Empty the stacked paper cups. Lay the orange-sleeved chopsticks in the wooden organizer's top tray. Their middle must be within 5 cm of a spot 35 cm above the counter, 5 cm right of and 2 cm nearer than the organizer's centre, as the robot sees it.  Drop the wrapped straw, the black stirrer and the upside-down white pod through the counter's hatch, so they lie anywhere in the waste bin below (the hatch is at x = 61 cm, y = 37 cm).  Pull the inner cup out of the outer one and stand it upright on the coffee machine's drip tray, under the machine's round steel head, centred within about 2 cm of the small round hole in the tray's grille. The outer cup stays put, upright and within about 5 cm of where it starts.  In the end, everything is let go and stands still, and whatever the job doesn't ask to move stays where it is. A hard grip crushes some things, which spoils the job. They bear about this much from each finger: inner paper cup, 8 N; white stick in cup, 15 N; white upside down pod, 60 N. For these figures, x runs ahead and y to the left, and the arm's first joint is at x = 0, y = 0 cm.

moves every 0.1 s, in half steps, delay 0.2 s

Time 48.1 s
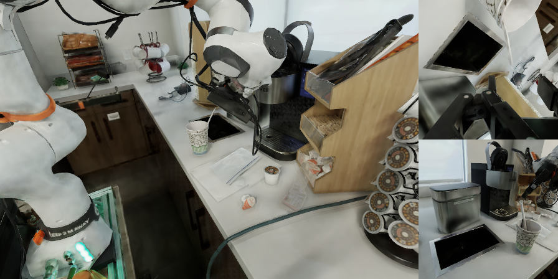C529 R502570436464559572421440510049e425476354

R504508499526478500490
R498508502522480499500
R498506500520482499500
R500504498518484499500
R501504496518486499500
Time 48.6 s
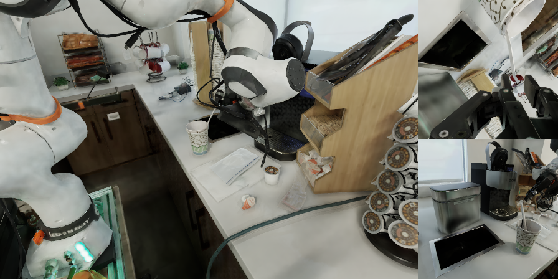C529 R502574433454547575422438492024e436480350

R501504496516486500500
R501504496516486498500
R504500497514488498500
R506496501512490498500
R506492501512492498500
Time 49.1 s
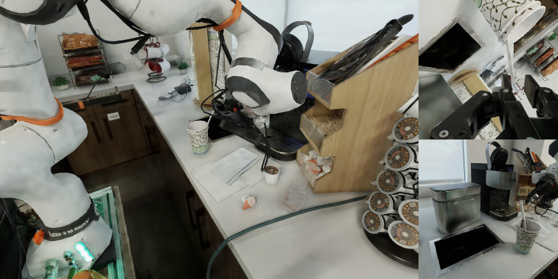C529 R500577431450543575423438485024e440482349

R507488503510492499500
R507488503510492499500
R507488503510494499500
R508492501508496499500
R506496501506496499500
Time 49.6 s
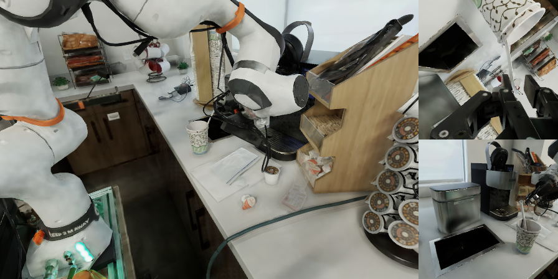C529 R500577431449542575423439482024e441483349

hold
hold
hold
hold
hold
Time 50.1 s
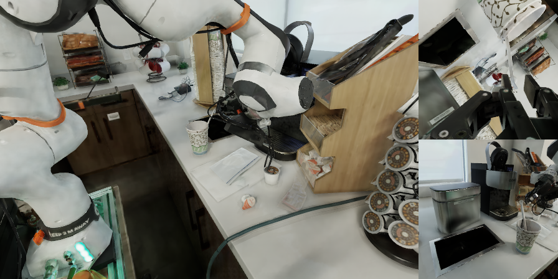C529 R501576432447539576423440478024e443484348

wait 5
R488504512498504500500
R479510523498506500500
R464520542498510500500
R456528559498516500500
R455532565498516498500
R457532563498514498500
R472522542497510496500
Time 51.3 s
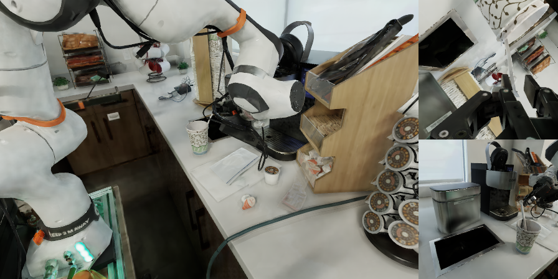C529 R497578437447538576424438479024e443484349

R487512524497510496500
R500506512499510496500
R505502505499510496500
R505502505499510496484
R503502506499510496484
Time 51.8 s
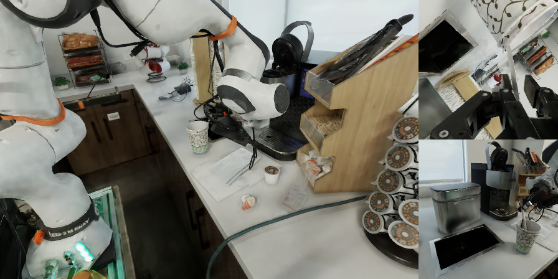C529 R492581442448539576424438480024e441483352

R501502504500508498487
hold
hold
hold
hold
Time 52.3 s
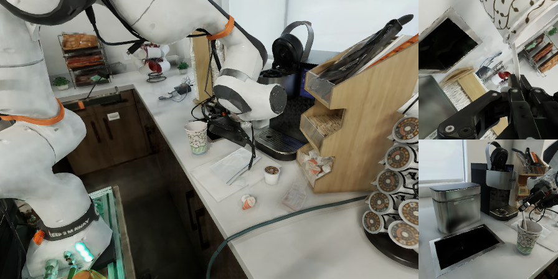C529 R493582443452539578423439483007e440482352

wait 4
R498496502
R496492501
R494480501
R492472499
R496452499
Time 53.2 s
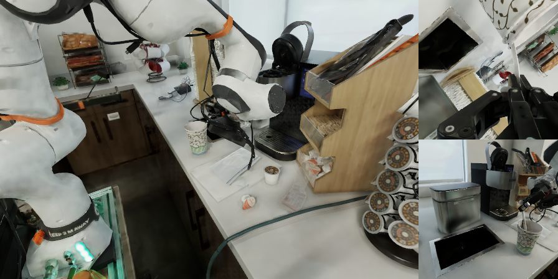C529 R493581443452540578422439483007e439482352

R498436498
R502412498
R508392497
R512380496
R513376494
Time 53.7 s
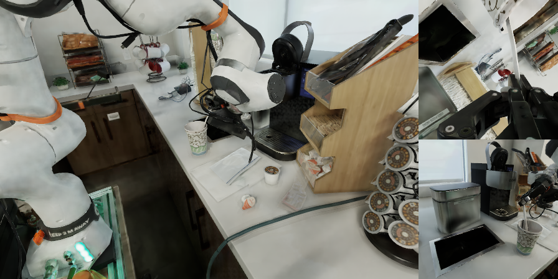C529 R493574444453540579421441483007e435480353

R515376494497500507500
R515378492497500507500
R511412490499500506500
R506444487499500508500
R502474488499500508500
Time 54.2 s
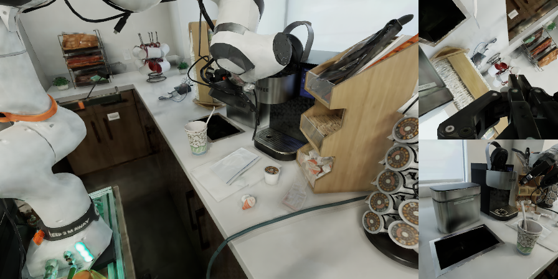C529 R496553446453541579420442483007e427476354

R500486488499500510500
R500490488499500510500
R500490488499500510500
R503490490499500508500
R503492493
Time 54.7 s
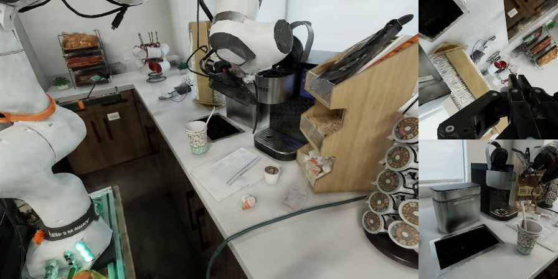C529 R496549445453541579421441484007e425476355

R504496499
hold
hold
R500504502
R500504502
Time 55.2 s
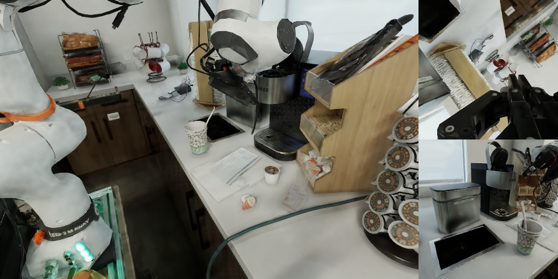C529 R496548444453540579422439484007e425476354

hold
hold
hold
hold
hold
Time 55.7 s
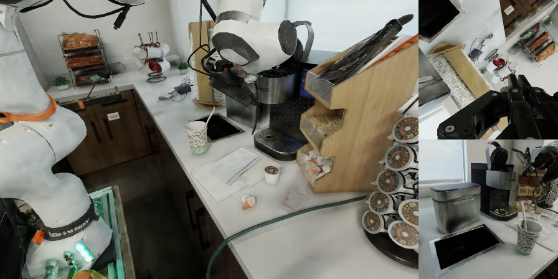C529 R497548444452539579423439484007e426476354

hold
hold
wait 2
R501522480502502500516
R502542461506504499516
R506562443510508501513
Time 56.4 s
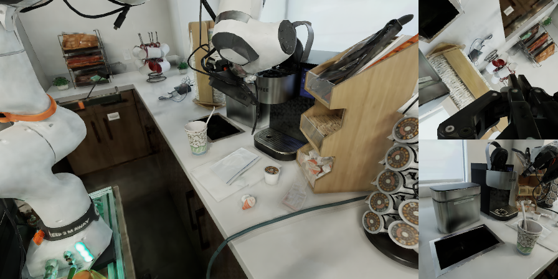C529 R496548444452539579423439483009e426476354

R506576428514510500500
R507580424516512500500
R504558445514510500500
R499560462516510500500
R495568477516512500500
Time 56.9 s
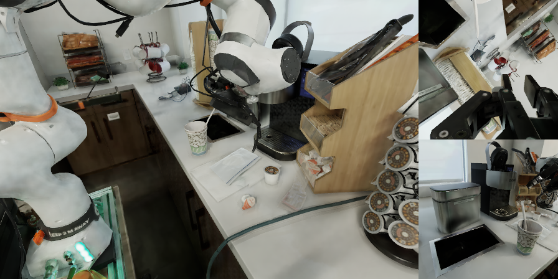C529 R497559434454535582423438484024e429477352

R493570483516512500500
R494580501516514498500
R495586519516516498500
R496576527514514498500
R490560542510512497500
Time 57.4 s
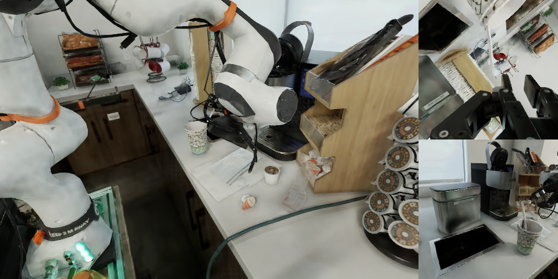C529 R496571430456529585424438482024e434479349

R487544550508510497500
R485530553505510495500
R485522547503508495500
R487516538501508496500
R492514531501508496500
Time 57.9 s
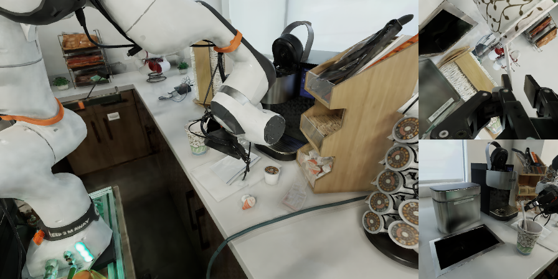C529 R493580437458524588424438481024e440482349

R496512527501508496500
R497512521501508496500
R500512514501508496500
R501510508501508496500
R503510506501510496500
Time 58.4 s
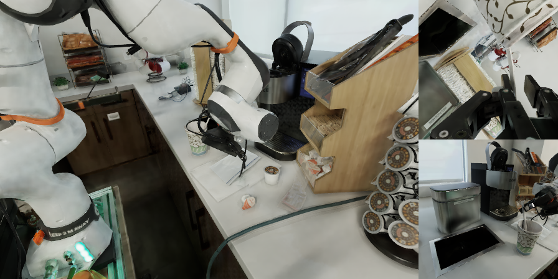C529 R491581442458524587424438481024e440482351

R503510506501510496500
R503508506501508496483
R500506502501506496483
R498502502499504496486
hold
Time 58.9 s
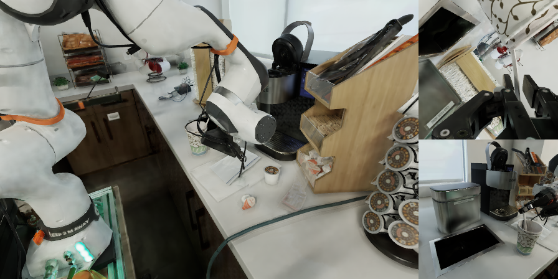C529 R491582443460524589423439482016e440482351

hold
R498496498
R498496498
R500496498
hold
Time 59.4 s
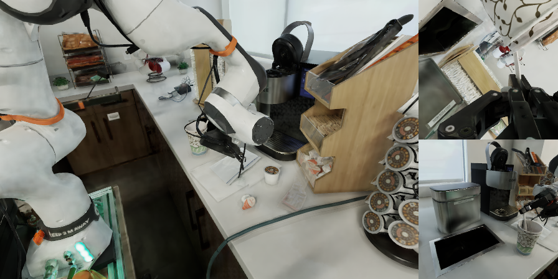C529 R491583443462524589422440483007e440482351

hold
hold
R498500498
R494498499
R490492497
R487488496
